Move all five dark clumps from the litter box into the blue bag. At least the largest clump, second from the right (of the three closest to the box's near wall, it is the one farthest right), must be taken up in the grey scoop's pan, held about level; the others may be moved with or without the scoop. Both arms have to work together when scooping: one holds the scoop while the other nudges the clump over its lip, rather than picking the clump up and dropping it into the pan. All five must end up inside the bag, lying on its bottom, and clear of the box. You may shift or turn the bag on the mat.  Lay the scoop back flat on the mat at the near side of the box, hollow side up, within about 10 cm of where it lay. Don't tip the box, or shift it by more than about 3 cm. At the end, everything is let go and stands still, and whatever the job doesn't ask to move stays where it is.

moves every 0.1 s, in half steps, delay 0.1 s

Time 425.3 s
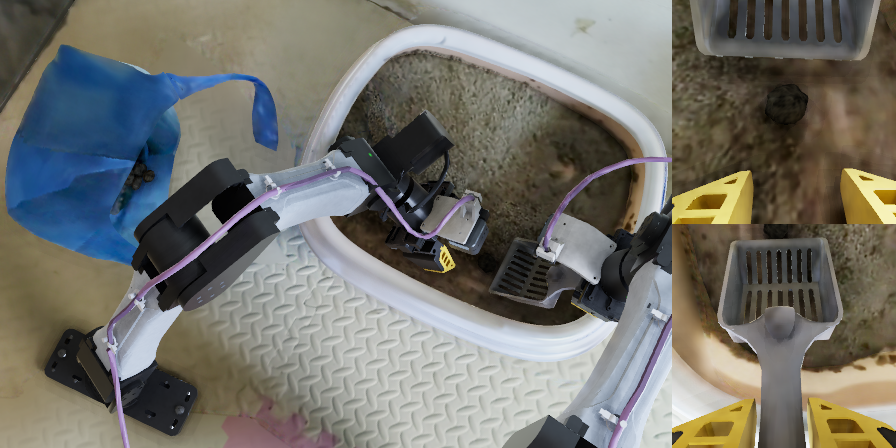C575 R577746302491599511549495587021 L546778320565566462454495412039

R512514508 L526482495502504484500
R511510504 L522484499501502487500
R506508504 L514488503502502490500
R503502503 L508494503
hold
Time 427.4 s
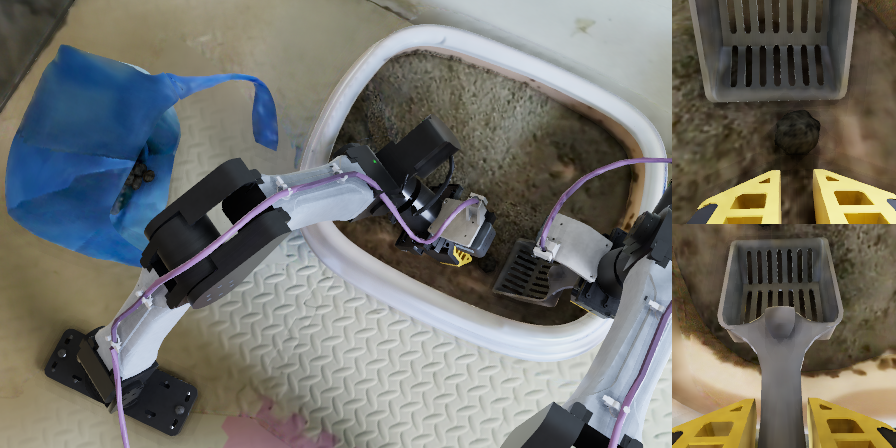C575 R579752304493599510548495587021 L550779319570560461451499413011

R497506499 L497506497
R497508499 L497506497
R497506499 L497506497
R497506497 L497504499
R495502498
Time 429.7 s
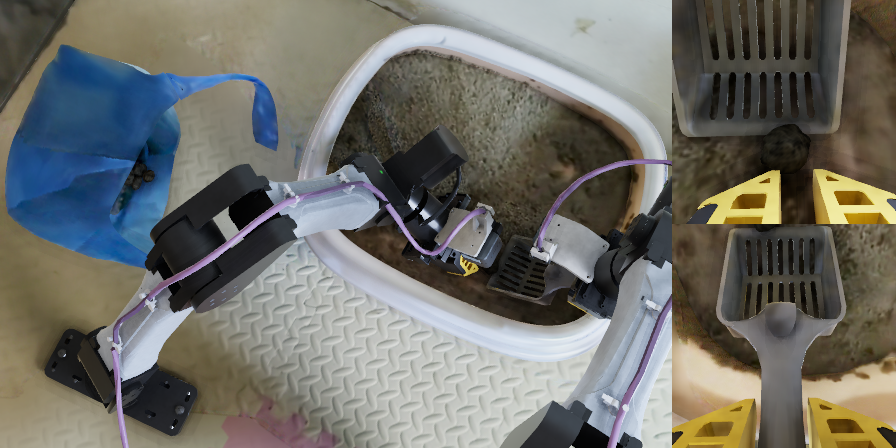C575 R579753304493599510549495587021 L553780316569560459450499413011

L514504503
L514504503
L514504503
L512504503
L512504503
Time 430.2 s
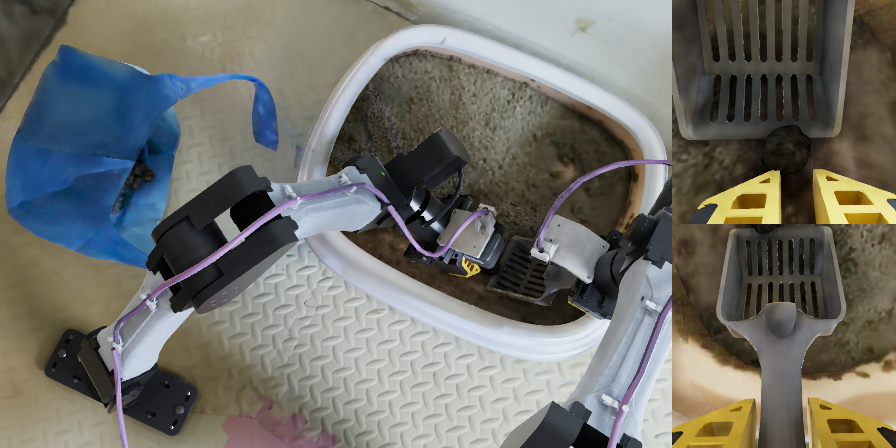C575 R579753303494599510549495587021 L553780316569560460451498413011

L511504504
L505504502
R497500503 L503504501
R497500503 L499504498
R498500505 L497504499
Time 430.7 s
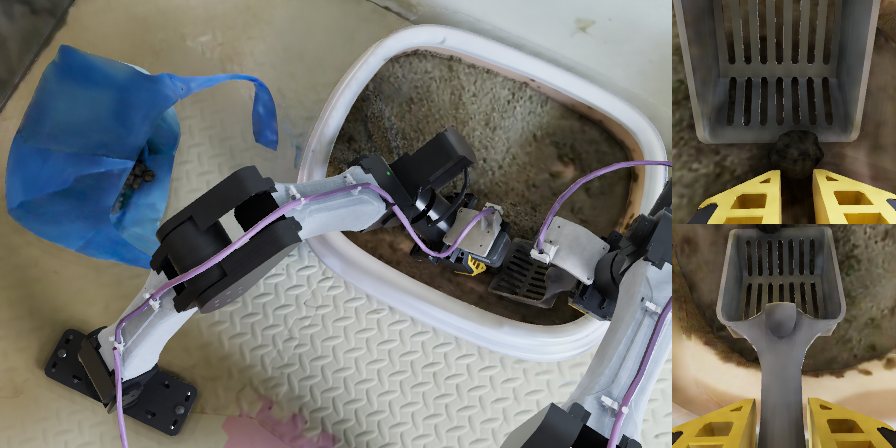C575 R579753303494599509549495587021 L555780317570560461452499412011

R498500505 L497504499
R498500505 L497504499
R500500504 L497504499
R500500504 L497504499
R500500504 L497504499
R498500505 L497504499
R498500505 L497504499
R500500504 L498498496
R500500504 L502492495
R500500504 L503492497
R500500504 L503492497
R500500504 L503492497
R500500504 L503492497
R500500504 L503492497
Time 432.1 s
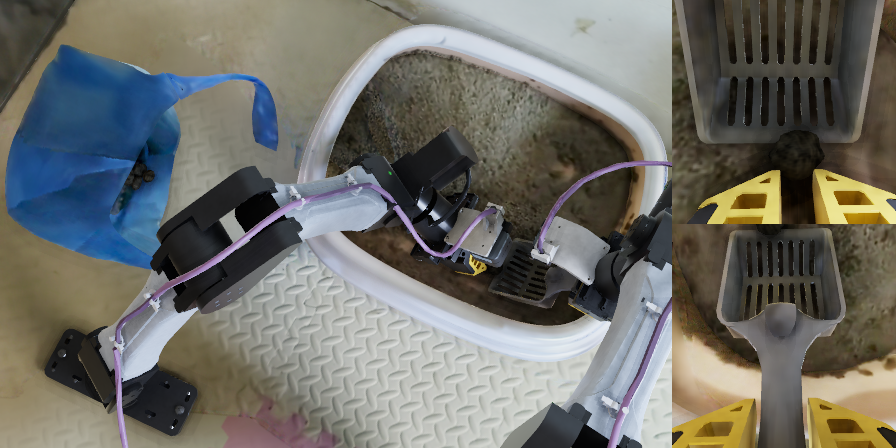C575 R579753303494599509549495587021 L555780317569561461452499412011

L503492497
L503492497
L503492497
L503492497
L500492496
L501492497
L500494496
L501494497
L506490493
L509488492
L509488492
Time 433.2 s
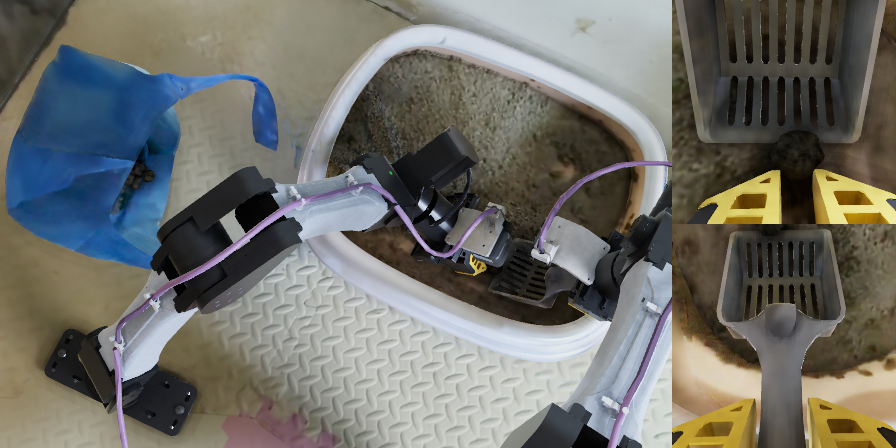C575 R579753303493599509549495587021 L555780317569561461453498412011

L509488492
L509488492
L508488492500504496500
L508488492502504495500
L508488492502504495500
L508488492500504496500
L508488492500504496500
L508488492500504496500
L508488492500504496500
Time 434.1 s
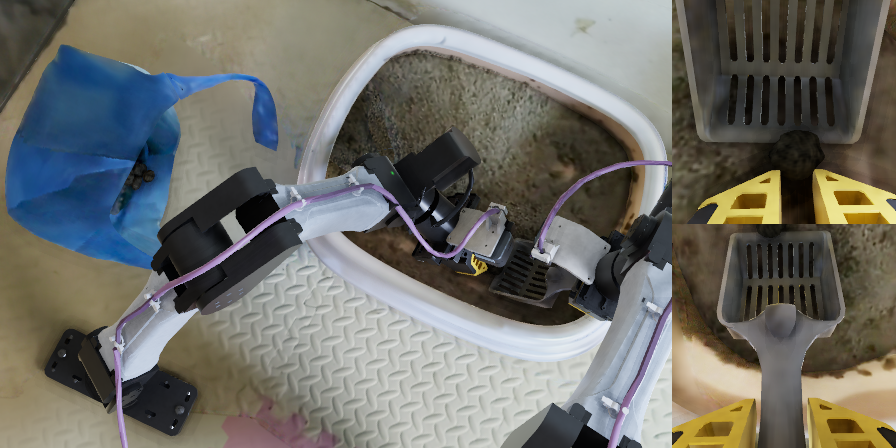C575 R579753303493599509549495587021 L555780317568562462453497412011

L506488493500504496500
L507490495500504496500
L507490495500504496500
L507490495500504496500
L505490496499504494500
L505492496499504494500
L505492496500504496500
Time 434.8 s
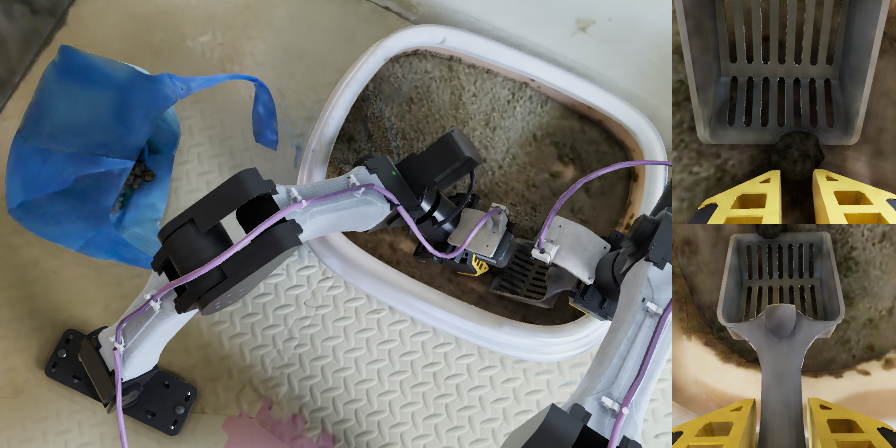C575 R579753303493599510549495587021 L556780316568563462453497412011

L505492496500504496500
L505492496500504496500
L505492496
L505492496
L505492496
L505492496
L505492496
L505492496
L508492494
L514492492
L512492493
L512494493
L510496493
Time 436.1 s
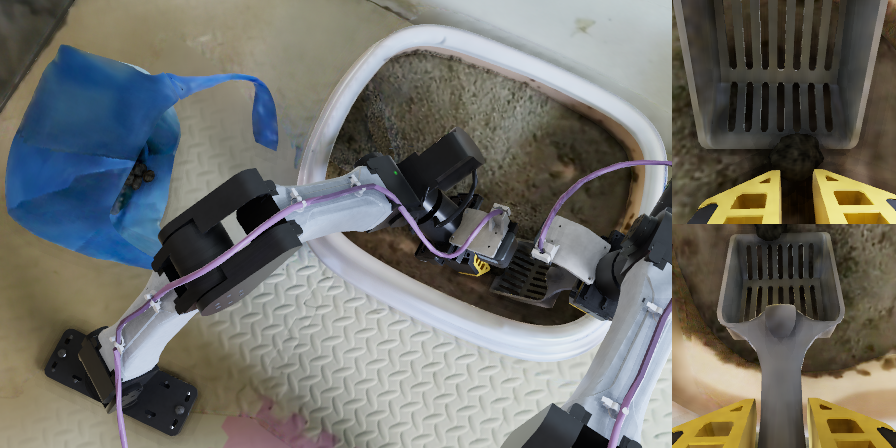C575 R579752303493599510549495587021 L556779316568563462453498412011

L510496493
L508496494
L508496494
L508496494
L508498494
L508498494
L507498495
L505502496
R501502497 L497510508
